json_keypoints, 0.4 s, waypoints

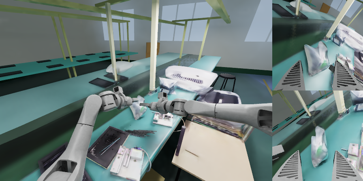R 752 -68 141, 76 41 -51, 19 -88 -43, 108. L 732 57 192, 79 -28 -55, -5 -91 41, 107. Base. Camera 37 24 643, 89 -1 -45, -2 -100 -1
{"right": {"points": [661.1, -117.7, 202.2, 739.6, -11.6, 168.9, 763.9, -124.9, 113.3]}, "left": {"points": [637.7, 90.6, 257.4, 729.2, -1.3, 217.5, 735.2, 114.3, 166.2]}, "base": [0.0, 0.0, 0.000]}

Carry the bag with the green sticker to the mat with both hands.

{"right": {"points": [648.4, -126.5, 211.3, 726.5, -19.8, 177.4, 750.9, -134.9, 121.5]}, "left": {"points": [637.6, 90.6, 257.5, 729.1, -2.2, 218.1, 735.3, 115.0, 166.0]}, "base": [-0.1, -0.1, 0.000]}
